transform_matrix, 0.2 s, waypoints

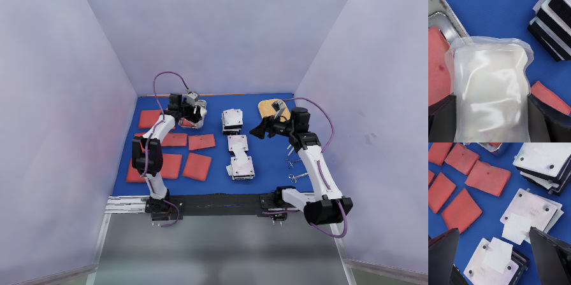R 290 -171 277, 59 71 -39, 53 -70 -47, 76. L 482 130 155, 58 -60 -56, -67 -74 9, 66. Camera -140 45 955, 47 -1 -88, -4 -100 0
right matrix: 0.609 0.533 0.588 0.290 -0.067 -0.704 0.707 -0.171 0.790 -0.470 -0.393 0.277; gripper: 0.076
left matrix: 0.467 -0.669 0.578 0.482 -0.319 -0.737 -0.596 0.130 0.825 0.094 -0.558 0.155; gripper: 0.066

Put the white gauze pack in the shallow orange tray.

right matrix: 0.667 0.445 0.597 0.307 -0.182 -0.680 0.710 -0.141 0.722 -0.583 -0.373 0.282
left matrix: 0.332 -0.810 0.483 0.437 -0.351 -0.581 -0.734 0.104 0.875 0.074 -0.478 0.195; gripper: 0.040
